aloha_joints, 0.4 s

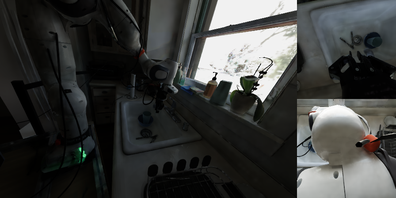R joints 11 -1 -21 -134 5 129 15, 478 -67 146, -6 9 -99, 47 88 5, 28. Camera 61 -490 498, 56 72 -42, 82 -57 11
[0.194, -0.013, -0.366, -2.343, 0.091, 2.257, 0.270, 0.32]

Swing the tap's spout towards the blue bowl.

[0.216, 0.080, -0.339, -2.230, 0.073, 2.178, 0.292, 0.32]
